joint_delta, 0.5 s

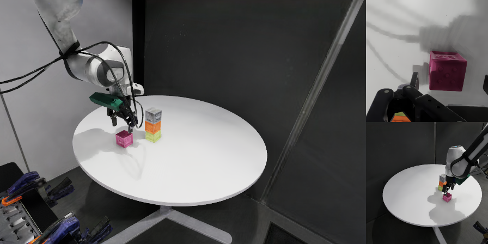R joints 14 27 -2 -126 2 152 3, 544 114 83, 0 1 -100, -14 99 0, 84. Camera 104 -481 522, 74 48 -47, 59 -80 11

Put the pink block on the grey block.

R499514501518495496511501
